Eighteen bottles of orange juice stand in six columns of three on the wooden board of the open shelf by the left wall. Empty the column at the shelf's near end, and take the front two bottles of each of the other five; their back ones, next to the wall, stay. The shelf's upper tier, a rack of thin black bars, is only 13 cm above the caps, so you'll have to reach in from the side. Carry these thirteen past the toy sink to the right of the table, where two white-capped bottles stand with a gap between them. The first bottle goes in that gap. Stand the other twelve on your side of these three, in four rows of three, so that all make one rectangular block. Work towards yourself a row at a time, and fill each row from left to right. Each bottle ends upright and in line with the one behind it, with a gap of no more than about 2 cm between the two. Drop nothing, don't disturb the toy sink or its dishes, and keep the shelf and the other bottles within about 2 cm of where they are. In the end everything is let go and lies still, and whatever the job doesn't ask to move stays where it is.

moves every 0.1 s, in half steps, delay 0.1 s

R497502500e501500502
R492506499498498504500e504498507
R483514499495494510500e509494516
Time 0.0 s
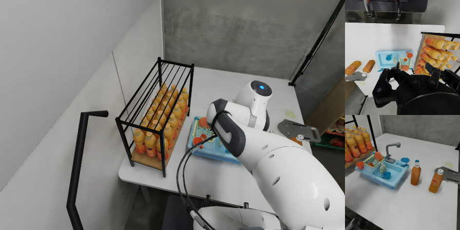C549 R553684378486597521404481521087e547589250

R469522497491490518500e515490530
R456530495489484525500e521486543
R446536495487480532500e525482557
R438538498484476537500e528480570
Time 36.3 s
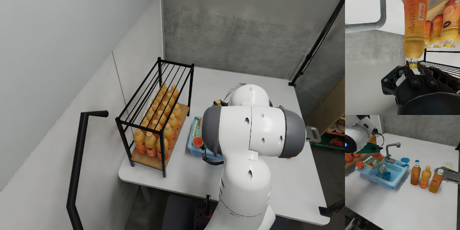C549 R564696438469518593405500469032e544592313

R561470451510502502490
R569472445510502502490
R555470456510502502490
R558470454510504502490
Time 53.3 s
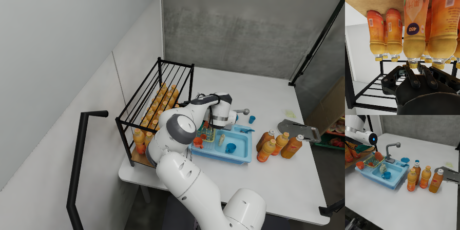C549 R503713447410517540459500409032e498643340

R501472504
R502472506
R501472504504500505490
R500472506504500505490
R498474504504500505490
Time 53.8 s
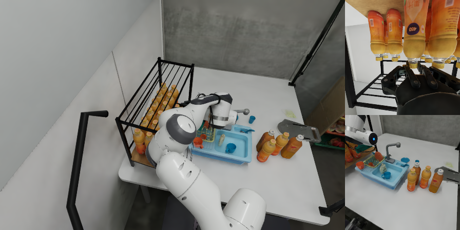C549 R503712448410517541458500409032e498643339

R497478503504500505490
R496484501
R497490500
R499496498
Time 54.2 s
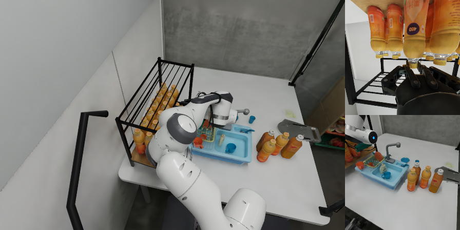C549 R503710448410515541458500409032e498642339

hold
hold
hold
hold
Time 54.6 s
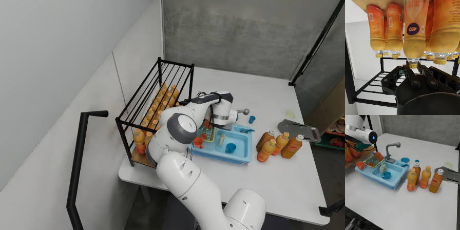C549 R503709448410515541459500409032e498641339

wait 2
R521468490
R541436481
R569406470500506500490
R589388459497510500490
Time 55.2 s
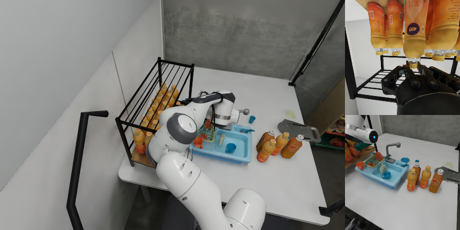C549 R507704447410514542458501409032e499639339

R592402454497512500490
R588424452496512501490
R579446454496510501490
R550468466496506501490
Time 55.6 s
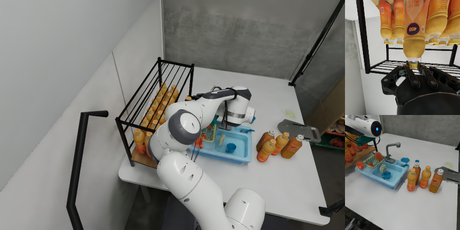C549 R522691441413514548452501412032e500633337

R549480469497506500490
R558486469497506500490
R575488465499506498490
R563488473
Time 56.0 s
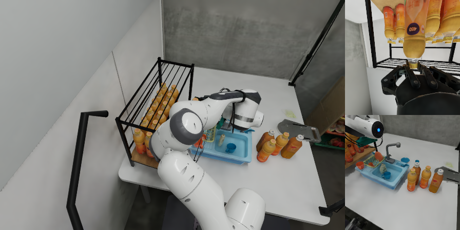C549 R530690436416514552447499415032e502631337

R570490472500506497490
R575494471502506496490
R581498466502508496490
R565496474502504496490
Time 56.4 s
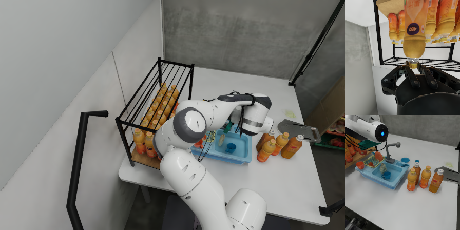C549 R541690431419513556443498418032e505630339

R568498472502506496490
R574498469503506495490
R582500464502508493490
R566500470502504493490
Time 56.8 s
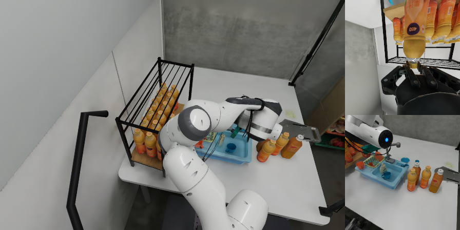C549 R553691426423513562437498422032e510630342

R571500469500506494490
R572502468500506494490
R581506463499508493490
R565504469499504493490
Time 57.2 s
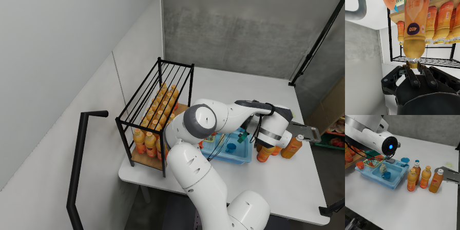C549 R562692422426512566433498426032e514630344

R571506466499506493490
R574506464499506493490
R583510459499508493490
R567506467499506493490
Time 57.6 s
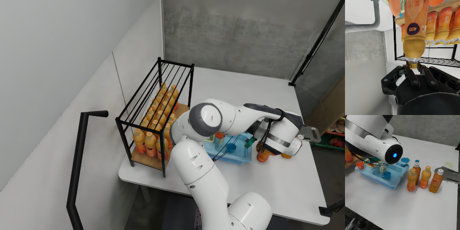C549 R574694416431512571428498431032e519631347

R570510465499506493490
R571512463499506493490
R579516457499508493490
R565514466499506493490
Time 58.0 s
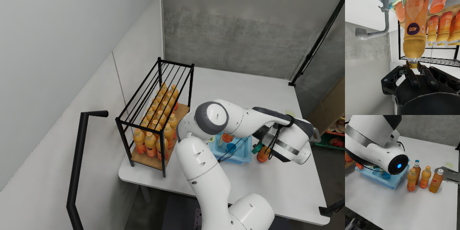C549 R584695410436512576423498436032e525633350

R568518463499506493490
R571520463498508494490
R577524458498508494490
R563520466499506496490
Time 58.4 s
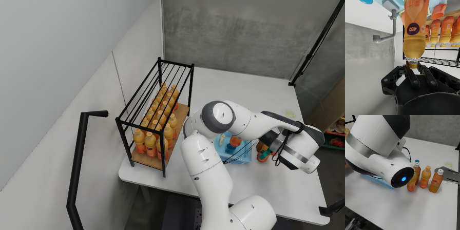C549 R594698405442513580419499441032e531634353

R567522464499506496490
R570524462499508496490
R579526457499508496490
R564522467499506496490
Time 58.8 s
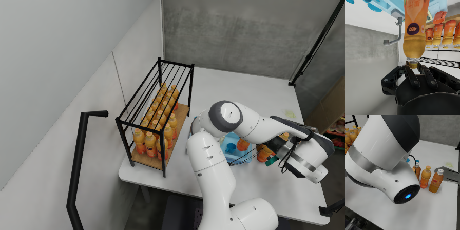C549 R603701399448513584415499447032e538637355

R570522465499506496490
R572524465497508497490
R583526462497508497490
R566522470499506496490
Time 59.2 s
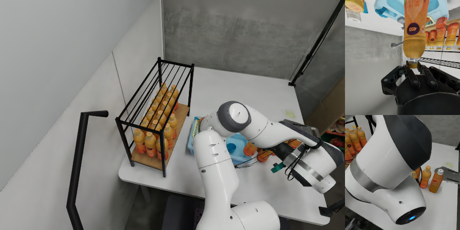C549 R613704393454513588411499454032e546639356

R574522469499506496490
R579524470499506496490
R588528468499508496490
R573522475499506496490
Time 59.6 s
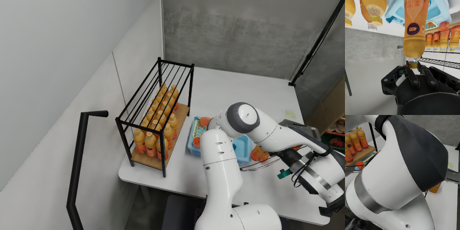C549 R623707388460513591409499460032e554641356

R576526475499506496490
R580528477499508496490
R590534476497508497490
R575530481497506497490
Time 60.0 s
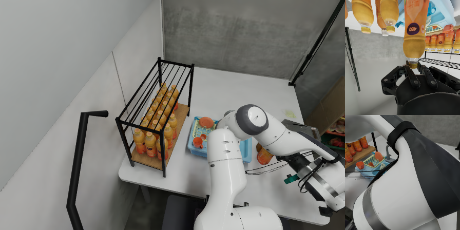C549 R631710384465513593407500464032e562643356

R582534486497506497490
R590538492497508497490
R600544494496510498490
R582540498494508500490
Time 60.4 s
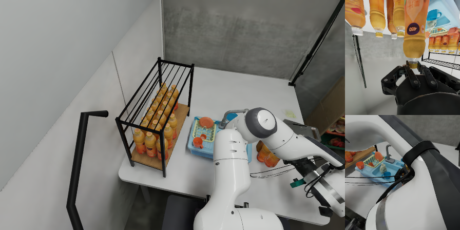C549 R641713382470512595405501469032e569646355

R583546506496508501490
R587550516494510502490
R591556520494510502490
R582564535494510502490
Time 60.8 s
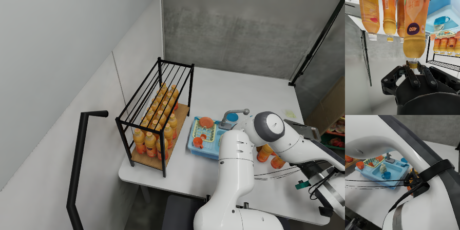C549 R652718383475512596403502475032e576649354

R574570547494510502490
R558566547494508502490
R541568555495506504490
R531566552495506504490
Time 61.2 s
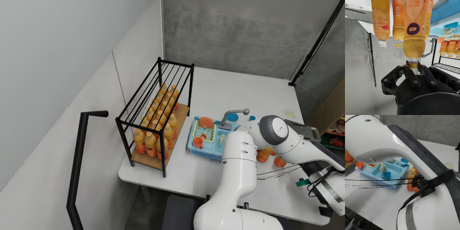C549 R659726391480512597402502480032e578653354

R524564547495506504490
R522558539494504502490
R522554529494504502490
R520550520494504502490e520510493
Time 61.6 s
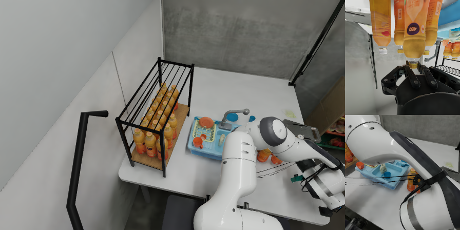C549 R659732398482512598402502482032e578655354

R519546513494504502490e522506492
R518540509494502502490
R518532506
R518532503
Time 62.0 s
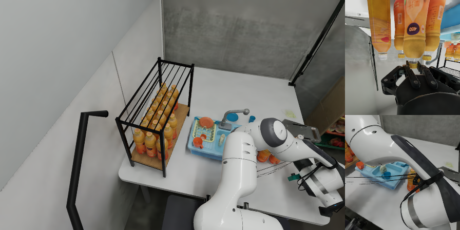C549 R660736400483513598402500482032e579656354

R517534501
R516538500e527502488
R513534497e527500488
R513530494
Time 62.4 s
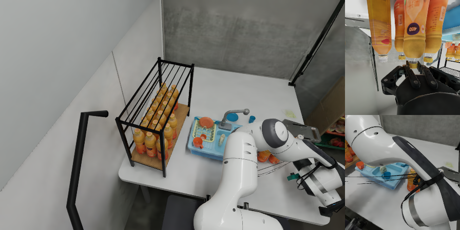C549 R660738401483513598401500483032e580656354

R513522494
R513518494
R512518492
R510518494
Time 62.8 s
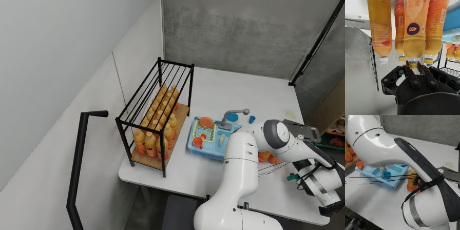C549 R660739401483513598402500483032e581656353

R510514494
R507508496
R503508497
R500508497
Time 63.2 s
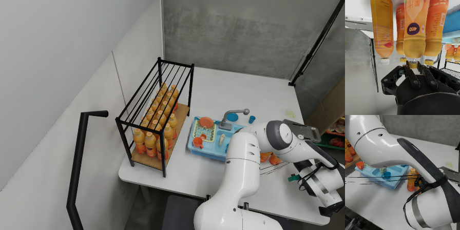C549 R662740400483514597402500482032e582656352

R497508500
R497508500
R497508500
R497510500
R497512500
R497512500500502500520
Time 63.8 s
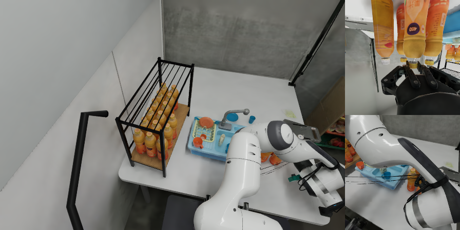C549 R662740400483514598402500483032e583655352

R499512498500502500520
R497512497498502501520
R497510497498502501514
R500508497498502501505
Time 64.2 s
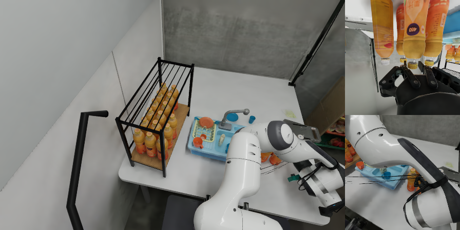C549 R662740401483514598401500483052e583655352

R500506497
R499504496
R499504496
R500502497
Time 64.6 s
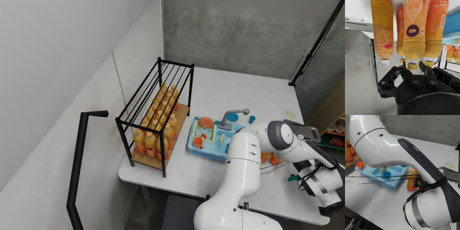C549 R662741400483514598401500483052e583655352

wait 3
R498474494
R495448488
R484410493500500500500
R469376497501500502500
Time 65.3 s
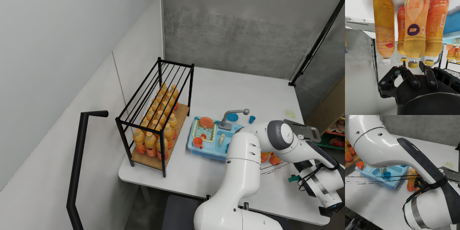C549 R663737399485514598401501485052e581652352

R447362503503502503500
R430358504
R409366498504504505500
R399376491502504506500
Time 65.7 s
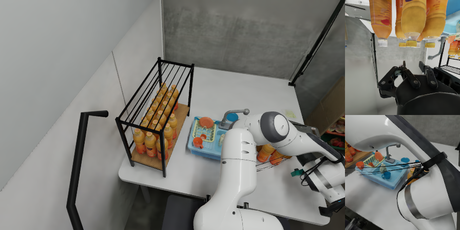C549 R657719401486513598401503486052e571641353

R386392483502506506500
R380406476502506506500
R411434478502506506500
R445458484501504504500
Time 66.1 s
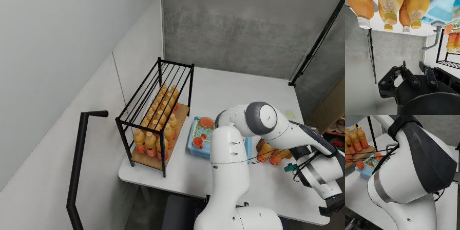C549 R641706399488511599401501488052e558629351

R477474491
R495480494
R503480497
R503480500
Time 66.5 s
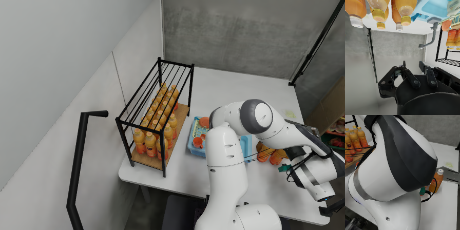C549 R638705397490511599401499490052e553624349

R503482503
R501486504
R500494506
R500498506
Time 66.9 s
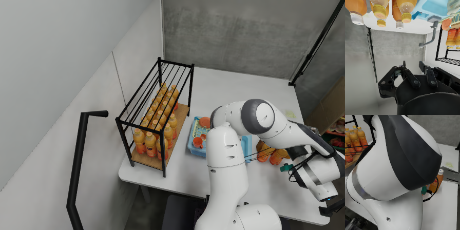C549 R639702397489510599401499489052e553623348

R498502504
R500504503
R498504501
hold
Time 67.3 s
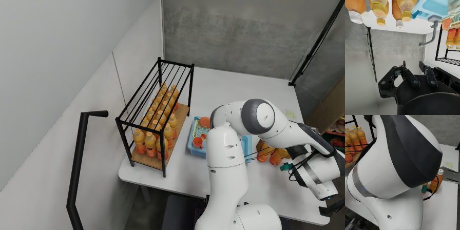C549 R638702398489511599401500489052e553622348

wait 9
R480504520500494500500e490506503
R424506575500478500500e458510506
R337510645499456498500e414516510
R230518707496434498500e366526506
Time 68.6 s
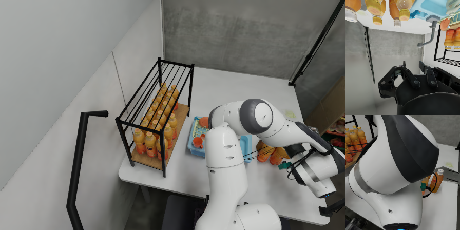C549 R630702405481510598402500481052e547623348

R276520666496446498500e387524506
R215528668493438498500e366532496
R313518601494460500500e414526497
R243520608496448501500e393530485
